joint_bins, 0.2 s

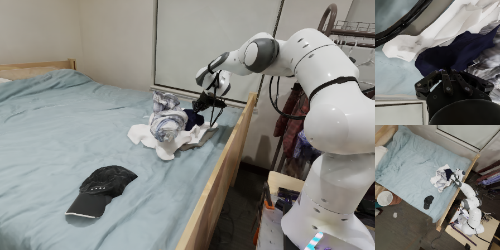R joints -52 58 5 -71 28 148 -34, 585 -599 227, 48 -7 -88, 54 81 23, 9. Camera 201 491 661, 33 -85 -41, -91 -40 9

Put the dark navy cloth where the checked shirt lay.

122 113 127 119 128 121 126 0
